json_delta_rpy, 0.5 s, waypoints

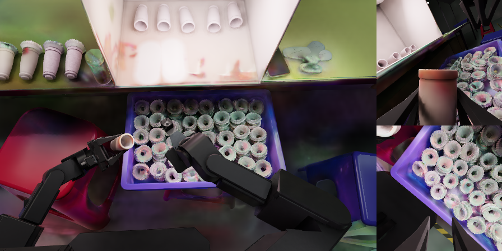R 360 -184 0, 24 23 -94, 61 -79 -4, 30. L 424 -5 -46, 41 -91 10, -79 -41 -46, 47. Camera 107 -176 750, 42 -5 -91, -5 -100 3

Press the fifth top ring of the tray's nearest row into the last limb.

{"right": {"position": {"x": -14.3, "y": -40.6, "z": -63.5}, "rotation": {"roll": -15.6, "pitch": -0.9, "yaw": -3.0}, "grip": 0.29}, "left": {"position": {"x": 1.1, "y": 9.1, "z": -15.3}, "rotation": {"roll": -1.7, "pitch": 2.0, "yaw": 1.8}, "grip": 0.03}}
